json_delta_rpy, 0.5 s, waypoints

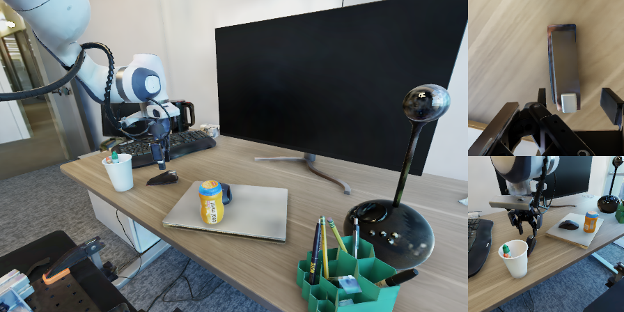R 650 329 71, 0 -1 -100, 73 69 0, 62. Camera 258 -328 383, 70 61 -37, 64 -77 -3

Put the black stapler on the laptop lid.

{"arm": {"position": {"x": 1.4, "y": 2.4, "z": -51.4}, "rotation": {"roll": 0.3, "pitch": 0.0, "yaw": 3.7}}}
